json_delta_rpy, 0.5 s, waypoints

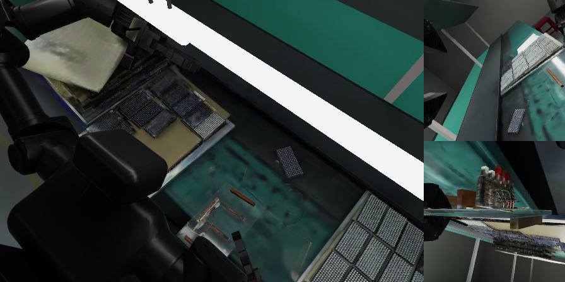R 187 -234 117, 57 77 -30, 3 34 94, 9. L 446 128 433, 22 -93 -30, 65 37 -67, 59. Camera 16 -266 1030, 38 30 -87, 62 -79 0

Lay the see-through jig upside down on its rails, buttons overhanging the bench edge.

{"right": {"position": {"x": -0.9, "y": -1.5, "z": -31.3}, "rotation": {"roll": 0.0, "pitch": 0.0, "yaw": -0.5}, "grip": 0.00}, "left": {"position": {"x": 0.0, "y": 0.0, "z": -0.2}, "grip": 0.56}}
